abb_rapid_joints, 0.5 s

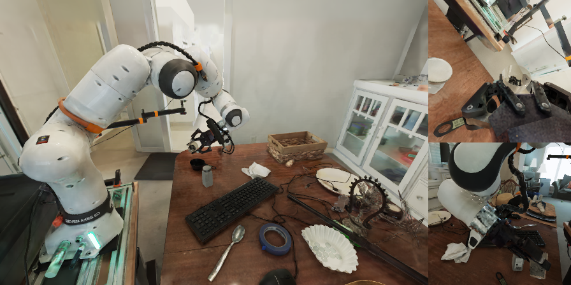R joints 8 47 19 -88 17 81 -23, 378 308 169, -87 10 -48, -31 64 70, 49. Camera 238 -499 609, 28 85 -45, 95 -32 -1
MoveAbsJ [8.4,46.7,19.4,-87.9,16.7,81.3,-23.3], vmax, fine, tool0;
g_MoveTo 49.1;

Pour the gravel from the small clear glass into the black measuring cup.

MoveAbsJ [12.5,64.5,23.4,-65.9,17.1,77.7,-31.2], vmax, fine, tool0;
g_MoveTo 9.4;
